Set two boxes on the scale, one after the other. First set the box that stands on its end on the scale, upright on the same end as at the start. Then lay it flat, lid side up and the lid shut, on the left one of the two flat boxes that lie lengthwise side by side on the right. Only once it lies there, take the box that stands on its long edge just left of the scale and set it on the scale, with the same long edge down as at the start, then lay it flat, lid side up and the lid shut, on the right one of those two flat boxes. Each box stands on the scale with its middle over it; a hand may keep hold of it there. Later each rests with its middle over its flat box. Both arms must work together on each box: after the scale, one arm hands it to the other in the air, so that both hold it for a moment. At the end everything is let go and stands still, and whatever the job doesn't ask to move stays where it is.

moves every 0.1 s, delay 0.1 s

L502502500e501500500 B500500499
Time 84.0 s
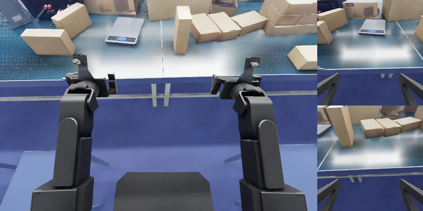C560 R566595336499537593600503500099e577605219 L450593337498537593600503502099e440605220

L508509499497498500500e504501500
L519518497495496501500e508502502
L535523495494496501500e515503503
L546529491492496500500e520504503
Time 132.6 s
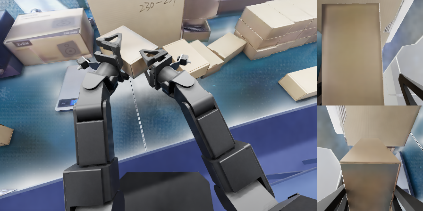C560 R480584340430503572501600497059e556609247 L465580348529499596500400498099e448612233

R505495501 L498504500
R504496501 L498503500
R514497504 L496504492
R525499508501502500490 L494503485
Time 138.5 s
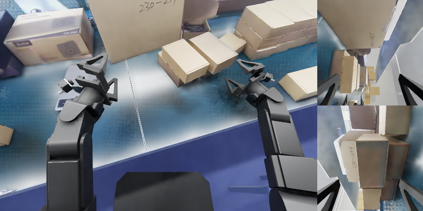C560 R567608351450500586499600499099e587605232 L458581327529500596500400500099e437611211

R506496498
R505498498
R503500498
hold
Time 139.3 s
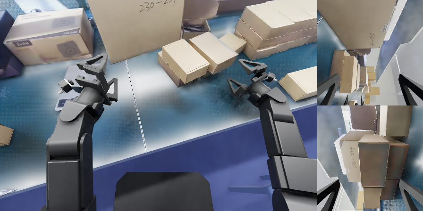C560 R569608351450500586500600499099e588604231 L458581327529500596500400500099e437611211

hold
hold
hold
hold
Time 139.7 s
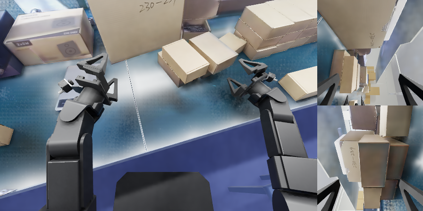C560 R569608351450500586500600499099e588604231 L458581327529500596500400500099e437611211

hold
hold
hold
hold
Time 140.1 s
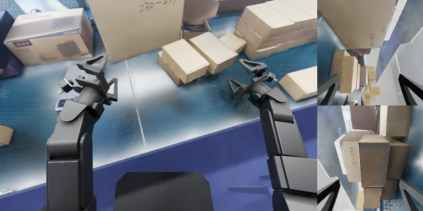C560 R569608351450500586500600499099e588604231 L458581327529500596500400500099e437611211

done
